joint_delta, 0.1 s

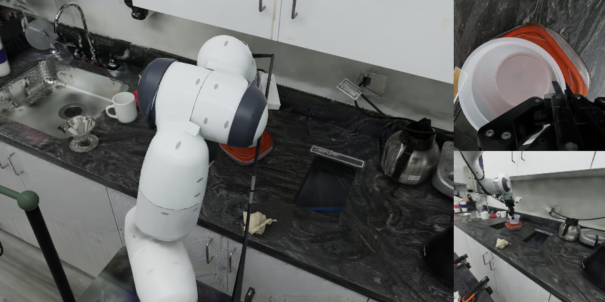R joints -43 13 52 -125 -28 141 -93, 588 66 119, 19 -11 -98, -86 -50 -11, 4. Camera -344 -322 986, 65 33 -68, 46 -89 0

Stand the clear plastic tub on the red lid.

R505504497500495498507496
